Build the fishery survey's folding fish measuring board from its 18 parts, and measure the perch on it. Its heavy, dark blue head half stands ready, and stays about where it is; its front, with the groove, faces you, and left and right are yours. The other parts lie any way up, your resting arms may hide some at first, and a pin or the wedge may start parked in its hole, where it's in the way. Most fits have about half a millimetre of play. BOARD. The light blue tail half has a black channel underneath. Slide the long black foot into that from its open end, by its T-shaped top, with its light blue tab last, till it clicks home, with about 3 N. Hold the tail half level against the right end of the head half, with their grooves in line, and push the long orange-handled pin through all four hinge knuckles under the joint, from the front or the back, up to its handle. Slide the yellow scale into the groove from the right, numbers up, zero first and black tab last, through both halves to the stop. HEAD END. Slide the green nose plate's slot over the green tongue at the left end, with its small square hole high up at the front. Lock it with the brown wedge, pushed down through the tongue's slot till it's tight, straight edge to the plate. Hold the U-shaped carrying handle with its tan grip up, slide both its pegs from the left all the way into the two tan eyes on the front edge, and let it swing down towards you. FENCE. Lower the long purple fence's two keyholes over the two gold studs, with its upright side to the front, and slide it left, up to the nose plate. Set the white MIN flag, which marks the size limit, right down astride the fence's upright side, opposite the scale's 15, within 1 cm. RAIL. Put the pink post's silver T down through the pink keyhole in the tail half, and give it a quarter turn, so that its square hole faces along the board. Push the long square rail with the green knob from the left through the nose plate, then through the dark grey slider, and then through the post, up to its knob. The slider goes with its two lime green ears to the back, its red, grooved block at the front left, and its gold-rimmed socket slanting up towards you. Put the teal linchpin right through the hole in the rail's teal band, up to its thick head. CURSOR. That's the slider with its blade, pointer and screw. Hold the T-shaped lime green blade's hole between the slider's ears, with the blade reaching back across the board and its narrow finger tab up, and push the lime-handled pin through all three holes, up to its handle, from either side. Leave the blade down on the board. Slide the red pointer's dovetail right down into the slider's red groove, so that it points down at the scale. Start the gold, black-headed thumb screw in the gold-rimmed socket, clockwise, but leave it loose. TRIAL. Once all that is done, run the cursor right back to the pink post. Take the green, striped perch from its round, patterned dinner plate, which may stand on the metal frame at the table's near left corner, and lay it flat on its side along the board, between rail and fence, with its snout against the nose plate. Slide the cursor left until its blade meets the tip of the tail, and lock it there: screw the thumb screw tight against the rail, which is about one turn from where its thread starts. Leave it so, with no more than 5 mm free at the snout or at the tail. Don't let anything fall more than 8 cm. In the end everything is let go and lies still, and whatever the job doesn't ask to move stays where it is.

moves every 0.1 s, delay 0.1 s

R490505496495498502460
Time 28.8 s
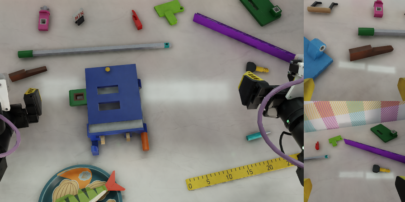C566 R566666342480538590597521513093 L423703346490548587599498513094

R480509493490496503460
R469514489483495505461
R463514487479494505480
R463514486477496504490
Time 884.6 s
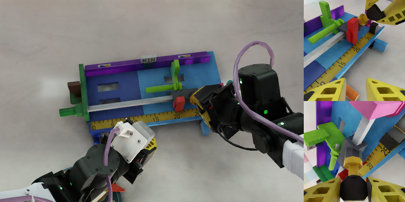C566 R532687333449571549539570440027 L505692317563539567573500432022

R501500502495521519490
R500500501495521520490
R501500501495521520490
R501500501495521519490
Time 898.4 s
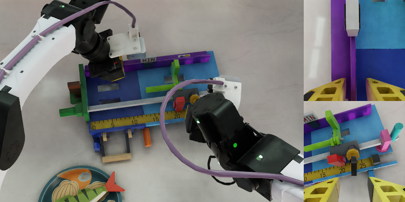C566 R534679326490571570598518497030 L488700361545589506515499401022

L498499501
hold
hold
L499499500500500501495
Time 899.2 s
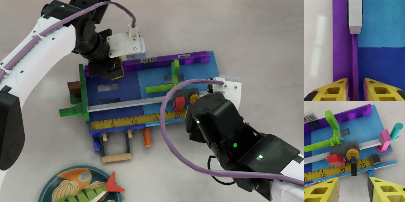C566 R534679326490571570598518497030 L488700361544590507516500401016

L500498500499500500495
L501499500500500500495
L500501499499500500495
L500502498499500500495
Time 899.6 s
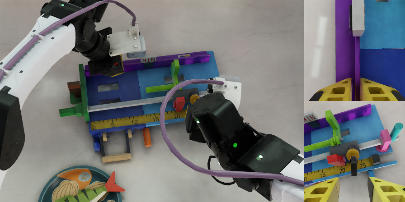C566 R534679326490571570598518497030 L488699362544589508516501401007

L500501499499500500495
L500501500499500500495
hold
L500501499500500500509
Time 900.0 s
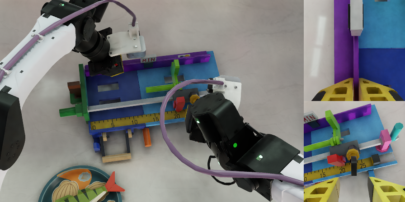C566 R534679326490571570598518497030 L488699362544590507516500401005

L500502499
hold
L499502499
L499502498
L499502498
L499502498
L499502499
L499502499
L499502499
L499502499
L500502498
L499501499
L498502499
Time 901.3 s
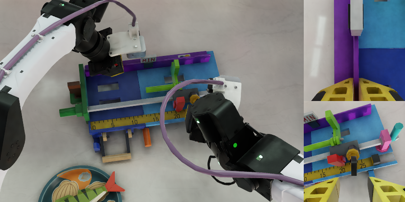C566 R534679326490571570598518497030 L488699362544589507516500401005

L496502500
L495501500
L494501500
L496501499
L496501499
L496501499
L496502499
L497501499
L496501499
L496501499
L497501499
L497501500
L497501500
L497501500
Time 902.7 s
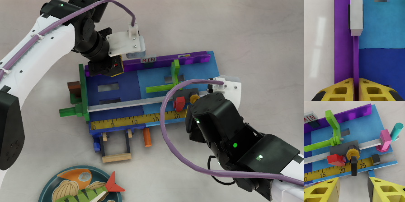C566 R534679326490571570598518497030 L488699362545589507516500401005

L497501500
L498501500
L497501500
L498501500
L498501500
L498501500
L496501499
L495501499
L494501499
L494501499
L494501499
L494501499
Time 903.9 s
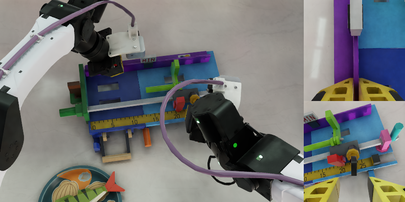C566 R534679326490571570598518497030 L488699362545589508515501401005

L494501499
L494501499
L494501499
L494501499
L494501499
L494501499
L494501499
L494501499
L494501499
L494501499
L494501499
L492501499
L491500499
L489500498
L488500498
L489500498
L490500498
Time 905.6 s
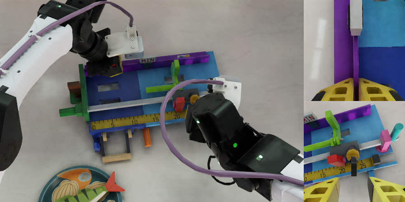C566 R534679326490571570598518497030 L488699361546588507515501401005

L490500498498499503500
L490500498498499503500
L491500498498499503500
L491500498498499503500
L491500498498499503500
L491500498498499503500
L491500498498499502500
L491500498498499502500
L492500498498499503500
L492500498498499503500
L492500498498498503500
L492500498498498502500
L492500498498499503500
L492500498498499503500
L495500498498499503515
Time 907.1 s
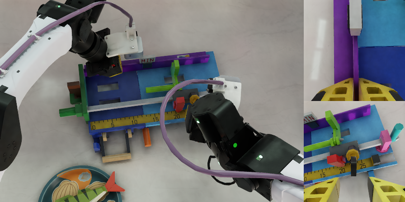C566 R533679326490571570598518497030 L487699361547588507514501401005

L498500497498499503515
L504497500500499500509
L518493503503500496500
L523492505504501494500
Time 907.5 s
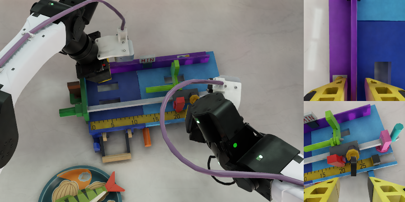C566 R533679326490571570598518497030 L480701359538592504516497401019

L525491505504501493500
L526491506504501492500
L526491506504501492500
L523491507504500492500
L522491506504501493500
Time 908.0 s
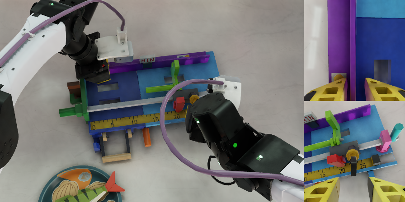C566 R533679326490571570598518497030 L480702359538592503516497401019

L519491507504500493500
L514493506503500495500
L507494507503499497500
L502495506
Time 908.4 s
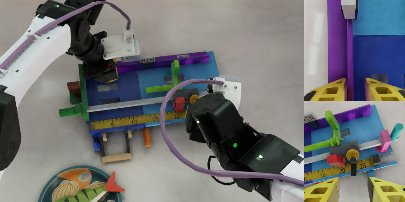C566 R533679326490571570598518497030 L485700360543590505515498401019

L500497504
L499499502
L499500500
hold
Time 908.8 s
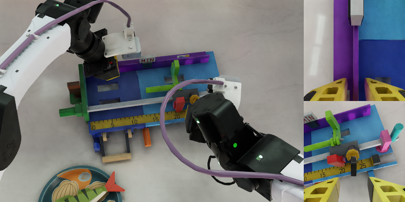C566 R533679326490571570598518497030 L485700361543590507516500401019

hold
R500504503501501500494 L496494500
R500508506502501501494 L493489501
R500512508503501502500 L490480500
R499513511504501503500 L487475497
R497509514505501503500 L486473492497500501500
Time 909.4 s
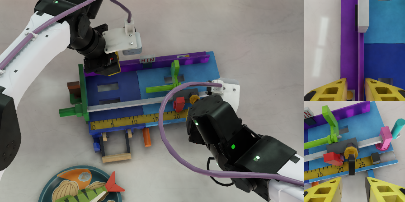C566 R534682326490571569598517497025 L486696363545589509516502401019

R496505517505500504500 L483470490497500502500
R497504518505500503500 L488472477496499503540
R498504518504500503500 L494474463495499504540
R498503515504500502500 L497477459495498504527
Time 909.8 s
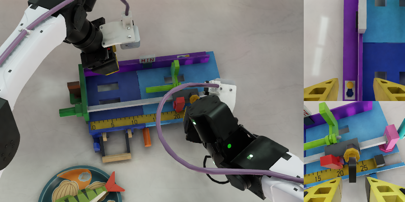C566 R533686329489570570598519496025 L485691362544589509517501401049

R498503514504500502500 L498477453495497506508
R499502513504500501500 L499479450495496507500
R500503513503500501500 L495483448494494508500
R501501511 L491485447495493509500
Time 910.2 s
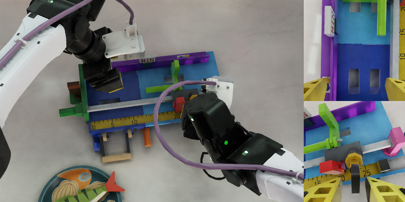C566 R532688331489570571598519497025 L487685350543590505518497402066

R501499509503500501500 L487487447496492509500
R501498508503500501500 L486488449496492509500
R501498507503500501500 L484490451497492509500
R501498507 L482492452498492509500
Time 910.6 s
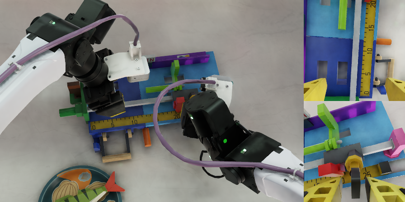C566 R532688332489570571598519497025 L488682335538592503523493403066

R502499507 L480495451498492510500
R501499505 L479496452499492509500
R501500503 L477497453499492509500
L475500455500492509500
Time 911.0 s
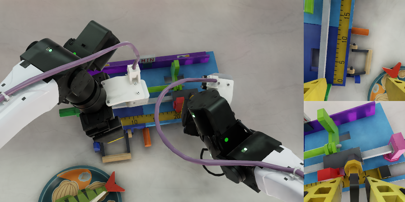C566 R532688333488568572598520497025 L486680320533594501528492404066

L473502456500492509500
L471505457501491509500
L470506459501491509500
L469508461502491509500
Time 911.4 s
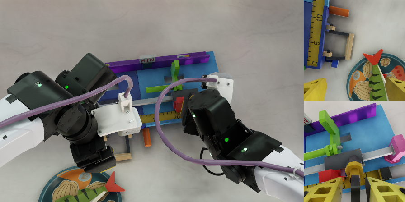C566 R532687334488568573598520497025 L481681305527596501534491406066

L468510463503491509500
L469511468503492508500
L469512471503492508500
L471512476504493507500
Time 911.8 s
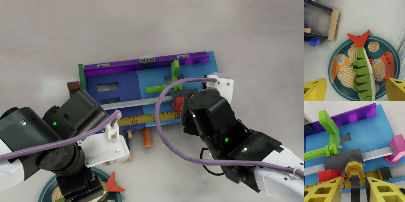C566 R532687334488568573598520497025 L475683293522597502540493408066

L473513479504493507500
L475511483504494506500
L478510488504495506500
L479510491504495505500
